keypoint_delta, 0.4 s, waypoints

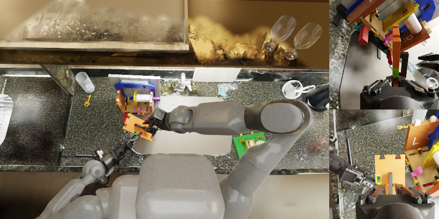R -88 1045 284, -54 83 13, 28 4 96, 23. L -108 1114 263, 64 31 70, 55 -82 -14, 12. Camera 1217, 1 94 33, 100 -1 0

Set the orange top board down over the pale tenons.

R504493501498500497501500506 L499497500493511502507491499
